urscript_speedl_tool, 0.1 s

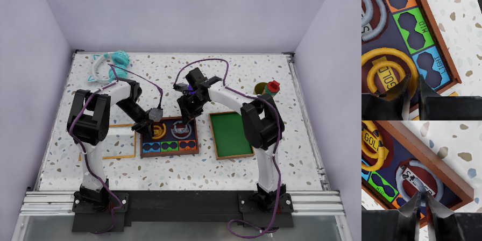R 30 918 496, -51 86 -1, 69 41 60, 9. L -106 919 430, 66 61 -43, -35 -26 -90, 9. Camera 964, 1 88 48, 100 -1 0

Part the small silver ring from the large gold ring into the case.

speedl(in_tool([0.000, 0.000, 0.000, 0.00, 0.00, 0.00]), a=5) # right
rq_move(255) # right
speedl(in_tool([0.000, 0.000, 0.000, 0.00, 0.00, 0.00]), a=5) # left
rq_move(255) # left
